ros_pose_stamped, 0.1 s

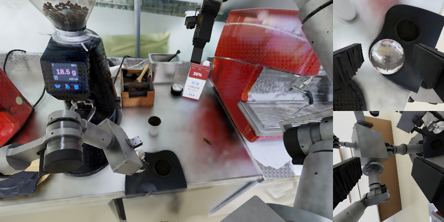R 510 -315 407, -68 58 -45, 35 -28 -89, 72. L 455 -129 80, 4 -50 -86, -100 -8 0, 71. Base. Head -30 48. Camera 210 -25 574, 57 -42 -71, -47 -87 14
right_pose: {position: {x: 0.5101, y: -0.3150, z: 0.4075}, orientation: {x: -0.768, y: -0.365, z: 0.218, w: 0.479}}
right_gripper: {position: 0.0720}
left_pose: {position: {x: 0.4554, y: -0.1291, z: 0.0796}, orientation: {x: 0.710, y: -0.654, z: 0.191, w: 0.177}}
left_gripper: {position: 0.0714}
base: {forward: 0.0000, left: 0.0000, turn_left: 0.000}
head: {pan: -0.522, tilt: 0.837}

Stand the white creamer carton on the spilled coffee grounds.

right_pose: {position: {x: 0.5101, y: -0.3148, z: 0.4077}, orientation: {x: -0.768, y: -0.366, z: 0.218, w: 0.479}}
left_pose: {position: {x: 0.4536, y: -0.1262, z: 0.0863}, orientation: {x: 0.710, y: -0.654, z: 0.191, w: 0.178}}
left_gripper: {position: 0.0720}
base: {forward: 0.0000, left: 0.0000, turn_left: -0.001}
